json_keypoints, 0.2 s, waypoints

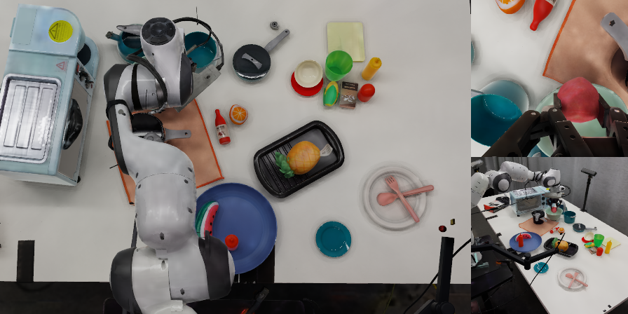R 750 84 147, 0 0 -100, -68 73 0, 42. Camera 302 -82 1384, 21 1 -98, 2 -100 0
{"arm": {"points": [749.4, 83.2, 267.4, 770.9, 60.8, 147.3, 728.3, 106.5, 147.5]}}

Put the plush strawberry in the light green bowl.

{"arm": {"points": [764.9, 116.5, 258.5, 773.0, 108.8, 138.5, 757.3, 125.3, 138.5]}}
